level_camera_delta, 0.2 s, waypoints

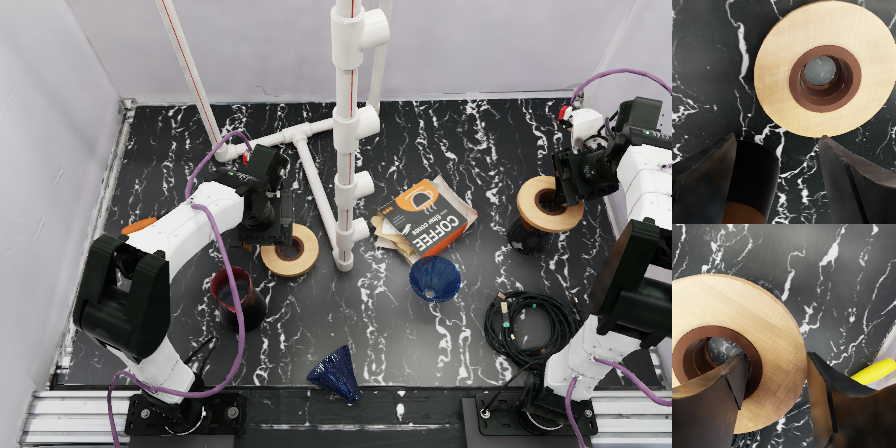R 424 832 546, -17 87 46, 94 0 34, 41. L -155 888 477, 0 95 32, 100 1 -1, 61. Camera 976, -2 86 50, 100 2 0

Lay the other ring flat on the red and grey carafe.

R500502499499500500515 L500500500500500500499
